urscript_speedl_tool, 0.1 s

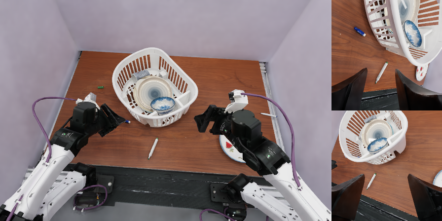R 161 632 328, -34 41 85, 90 40 17, 87. L -190 742 359, 33 65 68, 75 -62 23, 56. Camera 906, 1 87 49, 100 -1 0

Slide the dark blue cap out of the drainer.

speedl(in_tool([0.000, 0.000, 0.000, 0.00, 0.00, 0.00]), a=5) # right
rq_move(0) # right
speedl(in_tool([0.011, -0.061, 0.051, 0.34, -0.12, -0.61]), a=5) # left
rq_move(104) # left
